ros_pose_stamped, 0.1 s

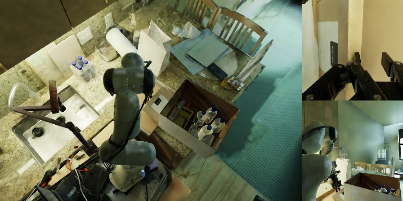R 432 256 222, -8 -50 -86, -11 86 -49, 39. Camera -88 -205 1489, 35 30 -89, 66 -75 1
pose: {position: {x: 0.4318, y: 0.2556, z: 0.2223}, orientation: {x: 0.043, y: -0.964, z: 0.257, w: 0.053}}
gripper: {position: 0.0395}

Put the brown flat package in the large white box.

pose: {position: {x: 0.4365, y: 0.2327, z: 0.2449}, orientation: {x: 0.019, y: -0.928, z: 0.368, w: 0.046}}
